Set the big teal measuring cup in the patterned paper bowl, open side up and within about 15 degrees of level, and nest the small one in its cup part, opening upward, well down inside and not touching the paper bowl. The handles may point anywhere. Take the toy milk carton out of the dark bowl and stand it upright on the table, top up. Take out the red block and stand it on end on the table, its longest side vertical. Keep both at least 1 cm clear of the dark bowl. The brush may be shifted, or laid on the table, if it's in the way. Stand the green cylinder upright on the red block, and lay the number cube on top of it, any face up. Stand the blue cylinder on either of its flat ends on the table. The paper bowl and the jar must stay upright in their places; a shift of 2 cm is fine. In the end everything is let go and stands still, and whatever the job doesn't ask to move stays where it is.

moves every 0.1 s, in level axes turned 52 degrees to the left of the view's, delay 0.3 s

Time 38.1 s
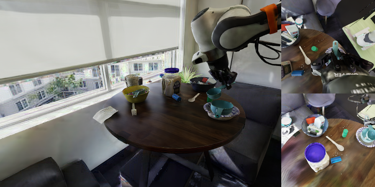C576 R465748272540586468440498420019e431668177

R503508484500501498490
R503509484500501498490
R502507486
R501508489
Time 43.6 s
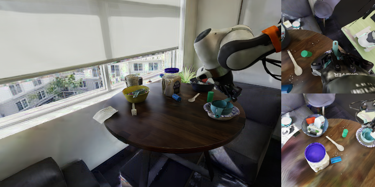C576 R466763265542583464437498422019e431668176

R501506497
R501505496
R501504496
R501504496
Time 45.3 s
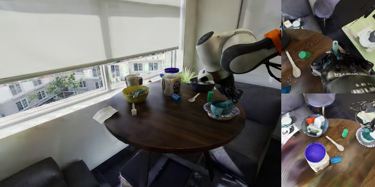C576 R467766264543584466437500422019e431668175

R500500501500500500522
R499500501500500500513
hold
hold
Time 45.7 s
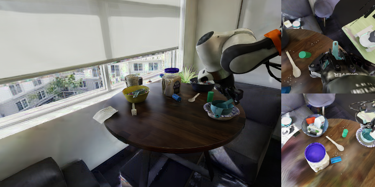C576 R467766264543584466437500422042e431668175

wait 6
R499495502
R497490503
R495477507503503500500
R494466510505506501500
R494458512509512502500
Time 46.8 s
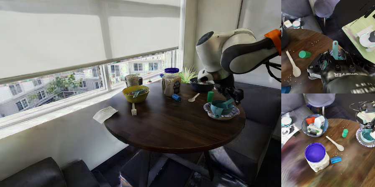C576 R466766265543584466438500422050e431668175

R494454512513516503500
R495456514516519504500
R496459516517521505500
R497466520518521505500
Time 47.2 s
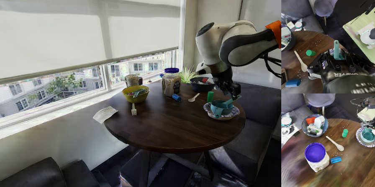C576 R466758269541586470434506425050e431667174

R498472526518521505500
R498481533519521505500
R498488538519521506500
R499496542519521506500
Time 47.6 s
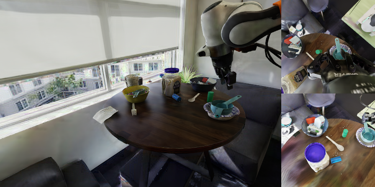C576 R466746275534592480421517441050e431667170

R500502544519521506500
R500509546519521506500
R500514546519521506500
R500518545519521506500
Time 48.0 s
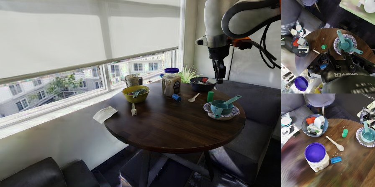C576 R466741285529596494410524463050e431667170

R500521543519521506500
R500524541519521506500
R500526538519521505500
R500527536518521505500
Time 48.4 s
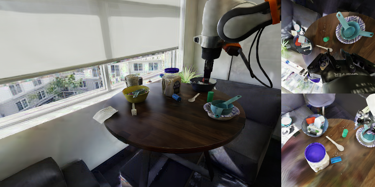C576 R466744298525596509404526487050e432667173

R501527535518521505500
R502527535518520504500
R503527535519520503500
R504527534518519503500
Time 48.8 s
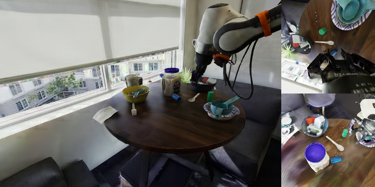C576 R466749311524594524403521512050e433668178

R503525531516518503500
R503521525513515503500
R504517521511512502500
R504514517509510502500
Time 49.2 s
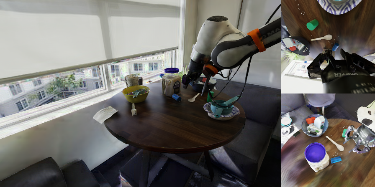C576 R467755322527589537407513535050e435669183

R503512515507509501500
R503511512505507501500
R502510512505506501500
R502508510504505501500
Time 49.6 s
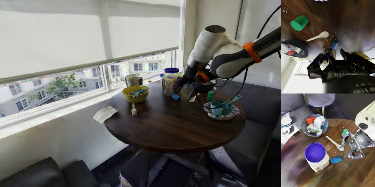C576 R467759328530584544412506547050e436671187

R502507511503505500500
R502507511503505500500
R502507513503504500500
R502506511502503500500
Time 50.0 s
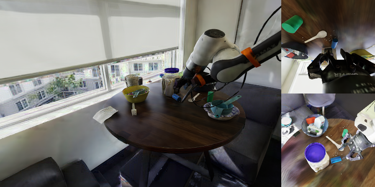C576 R468761330531582547415502553050e436672189

R502505509
R502504507
R502503507
R502503506
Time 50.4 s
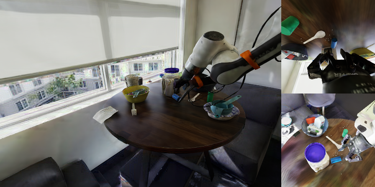C576 R467762332532581549417499556050e437672191

R503504506
R502504505
R502503504
R501502502
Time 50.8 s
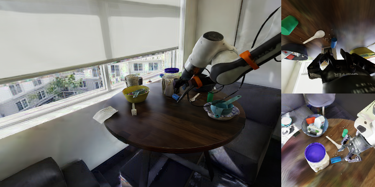C576 R468762333532581549417499556050e437672191

hold
hold
R500499498
R500499498
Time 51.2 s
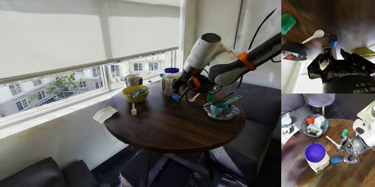C576 R468763334533581549417500556050e437673193

R500499497
R500499497
R500499497
R500499497
R500499497
R500499497
R500499497
R500499498
R500499498
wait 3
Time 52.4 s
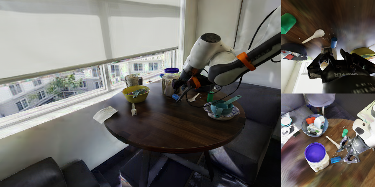C576 R468763334533581548418500557050e437673193

hold
R499501499
R500507500
R500512501
R502521504
R503527507
R504529510
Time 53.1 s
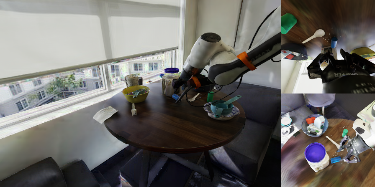C576 R468763334533581548418500557050e437673193

R503526512
R502522513
R502518513
R502514513
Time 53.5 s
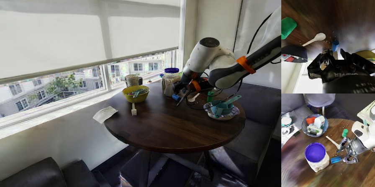C576 R469768333534582546418502557050e437674195

R502513514
R501512514
R501511514
R501510514
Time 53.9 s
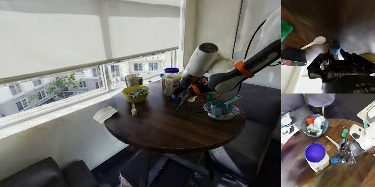C576 R470773333534582546418502558050e438675197

R501509515
R501507514
R501506514
R501504514
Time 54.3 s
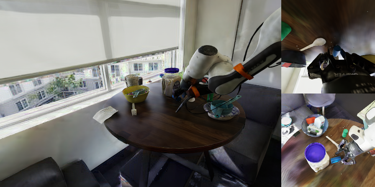C576 R470776333534582546418502558050e438676199

R501503514
R501503514
R501503514
R501504512
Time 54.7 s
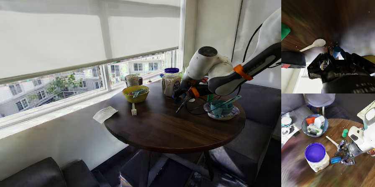C576 R470777333534582546418501558050e438676199

R501503509
R500502505
R500500502
hold
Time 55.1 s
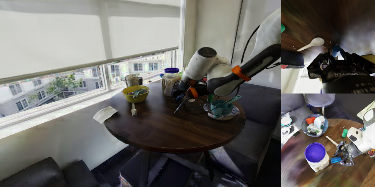C576 R470777336533581548418500557050e438677201

R500498498
R500498498
R500498497
R500499497
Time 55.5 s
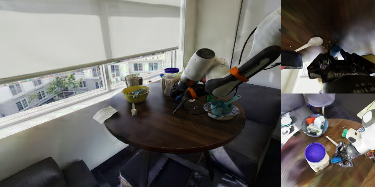C576 R470778338533581548418500557050e439678202

R500499497
R500499497
R500499497
R500499497
R500499497
R499499497
R499499497
R499500497
R499501497
R499501497
R499501498
hold
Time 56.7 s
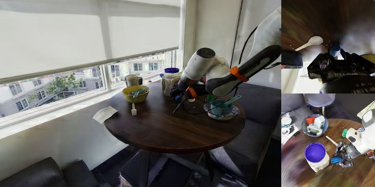C576 R470777338533581549418500557050e439678202

hold
hold
hold
R500500500500501500460
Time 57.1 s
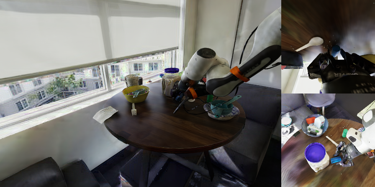C576 R470777337533581548418500557050e439678202

R500500500500501500460
R501500500500501500460
R501500500500500499462
R501500500500500499471
R501500500500500500471
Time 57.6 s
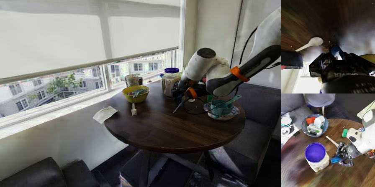C576 R470777337533581549418499557034e439678202

R501500500500500500471
hold
hold
hold
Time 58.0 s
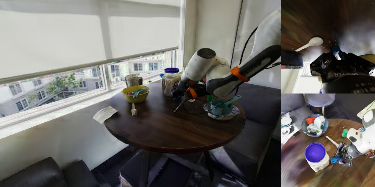C576 R470777337533581549418500557029e438678202

hold
R499497499499501501490
R498494499
R496490498497503506490
R494486497495505510490
R492484496493507515490
R493482496491508518490
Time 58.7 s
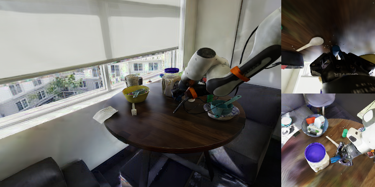C576 R470777337533581548419499558029e438677201

R494483497490509521490
R494485497490510522490
R493488498490510523490
R492490499491510523490
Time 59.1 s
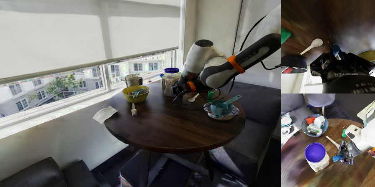C576 R468773333525589539425492566029e438676199

R492492500491510524490
R492493502491510524490
R492495503491511525490
R492497505491511525490
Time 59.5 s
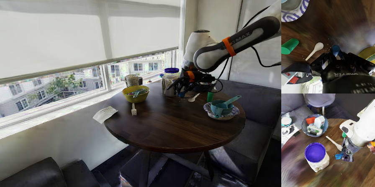C576 R465769329509596526437485576029e440676198

R491498505491511525490
R492499506491511525490
R491499506491512525490
R492498506491513525490
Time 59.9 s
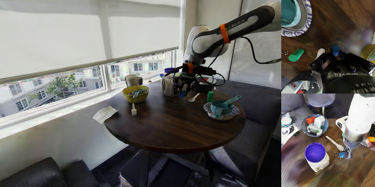C576 R462767325489598516451481585029e442677199

R492498505491514526490
R492498505491514526490
R492499504491514526490
R492499504491515526490
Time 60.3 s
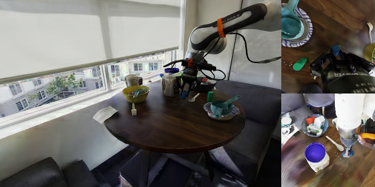C576 R459766321468594508466481592029e446680203

R492499504490515526490
R493499504490515525490
R494500505490514525490
R495501506491514525490
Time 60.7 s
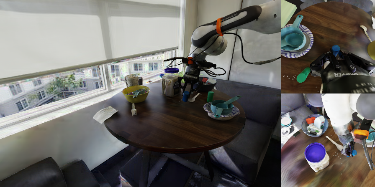C576 R456766318447585504483485597029e451682205

R497505507492513523490
R499508508493512520490
R501507509495509514490
R501507510497507510490
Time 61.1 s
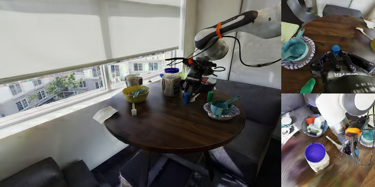C576 R452767316430571504498493600029e455685207

R501506510499505507490
R501506510500504506490
R502506509500504505490
R503507508500504505490
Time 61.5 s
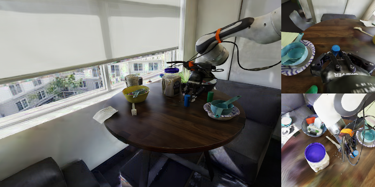C576 R452770315422563505505499600029e459688208

R504508508500503504490
R504507508501503504490
R504505509501503503490
R504505509501503503490
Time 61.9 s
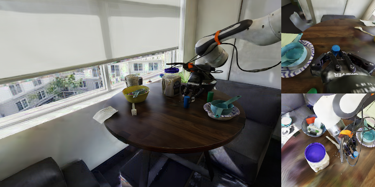C576 R451771315421561505506500600029e459689209

R504505508501503503490
R504505508501503503490
R504505509501503503490
R504505508501503503490
R505505508501503502490
R505505507
R504504506
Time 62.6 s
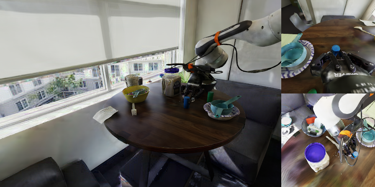C576 R451772316420560505507500600029e460689209

R503505506
R503505506
R503504505
R503504505
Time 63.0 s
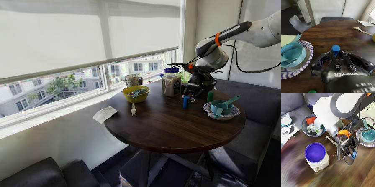C576 R451772316419558507508500600029e461690209

R503504504
R502504503
R502504502
R501504501
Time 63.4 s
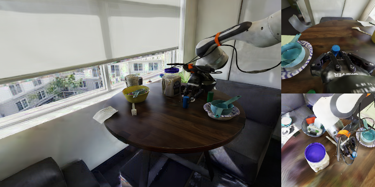C576 R452772317419558507509500600029e461690209

R501504500
R501504500
R501504499
R499503497499500499535
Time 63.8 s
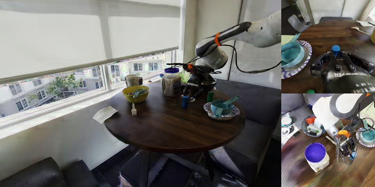C576 R452772318419558508509499600029e461690210

R498501494499500499535
R501497494500499499535
R502491492499499500527
R508479491501496498518
R515469490502494497508
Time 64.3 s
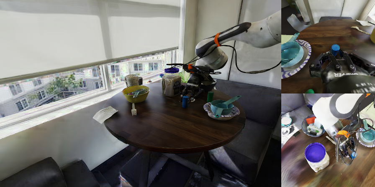C576 R452773318420559508510499599041e461690210

R522460489505489494500
R526454486506485492500
R528454485509480490500
R529456485510477489500
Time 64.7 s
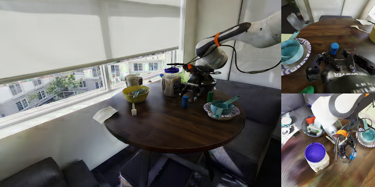C576 R455772318421561508509498600064e462691210

R530460485511475488500
R531463486510474487500
R533467487510474487500
R533469487510474487500
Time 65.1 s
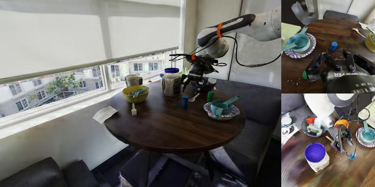C576 R464762317427569502492489599064e463691210

R533471488510474488500
R533471487510474487500
R534472487510474487500
R535473486510474487500
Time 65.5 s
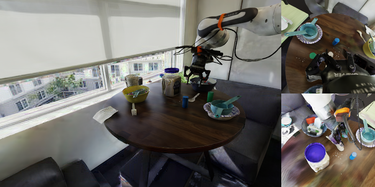C576 R474755314439579495469481593064e464693211

R535474485510474487500
R536476484510474487500
R536478483509474487500
R537479483509474486500
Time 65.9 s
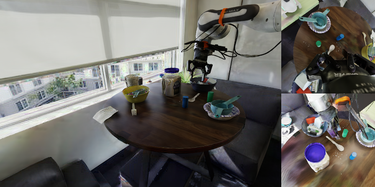C576 R486750313452587493446477581064e464695213

R538480482510474486500
R538480482511475486500
R538481480511475486500
R537484476510475485500
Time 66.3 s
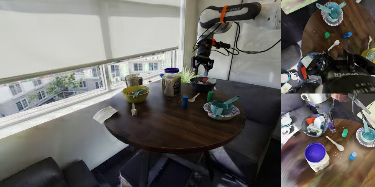C576 R497747311466594493426478563064e465695213

R536488474509475485500
R534491472509475485500
R532495471509475485500
R530497470509475485500
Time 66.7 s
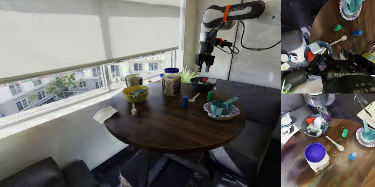C576 R511745312481598500411483542064e464692209

R525501469508476486500
R521504470508477486500
R510501472504483490500
R504504474503487491500
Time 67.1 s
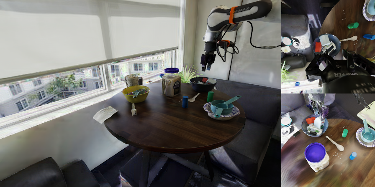C576 R523745311495599509402493519064e463686203

R500505477502489493500
R499505479502490494500
R498505479500493495500
R497503480499495496500
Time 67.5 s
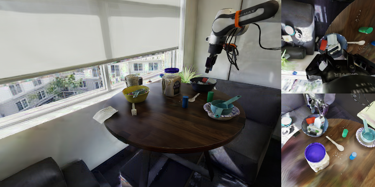C576 R530749309502599517400502504064e461682198

R496501482499496497500
R496500483499496498500
R496498483499497498500
R496497483499497498500
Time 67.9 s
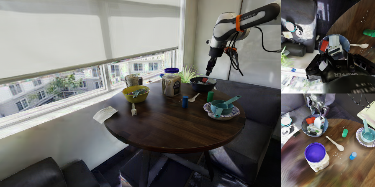C576 R531753309505598519400505499064e460681196

R496497484499498498500
R496496484499498498500
R496494483499498498500
R496492483498498499500
